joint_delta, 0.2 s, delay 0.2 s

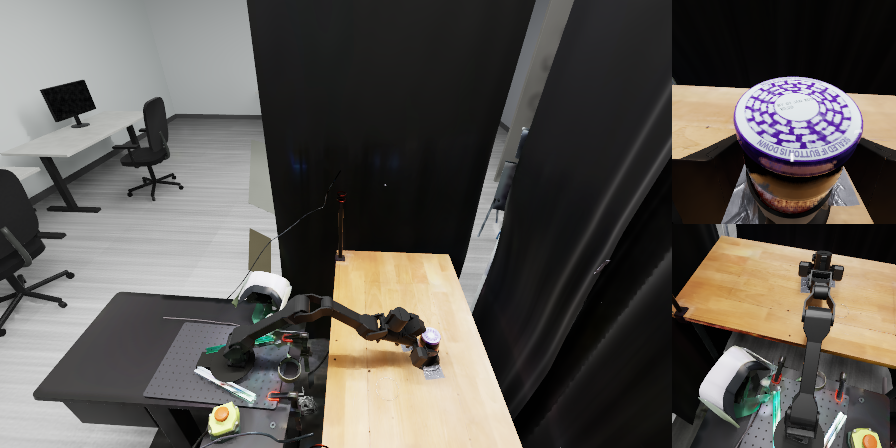R joints 9 146 106 17 0 0, 680 107 93, 92 14 -38, 15 -99 1, 72. Camera 426 -616 1076, -10 82 -56, 99 12 0

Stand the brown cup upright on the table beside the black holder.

R501500499501497500453
